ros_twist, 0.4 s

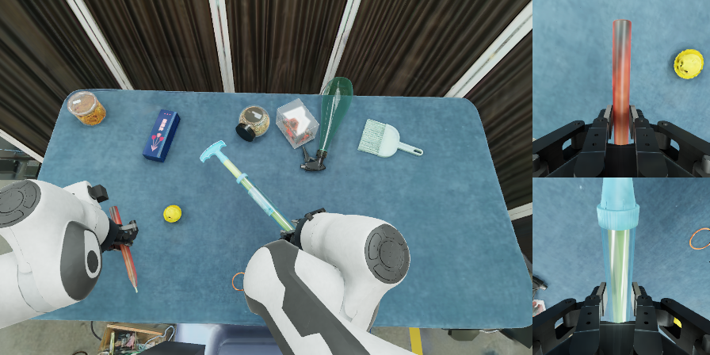R 387 -45 147, 26 28 -92, -74 67 0, 26. L 323 345 115, 1 1 -100, 51 -86 0, 18. Camera 240 13 813, 38 2 -93, 9 -100 2

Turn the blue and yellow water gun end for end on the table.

right_twist: {linear: {x: 0.000, y: 0.000, z: 0.000}, angular: {x: 0.00, y: 0.00, z: 0.01}}
right_gripper: {position: 0.000}
left_twist: {linear: {x: 0.201, y: 0.062, z: -0.008}, angular: {x: 0.00, y: -0.01, z: 0.00}}
left_gripper: {position: 0.000}
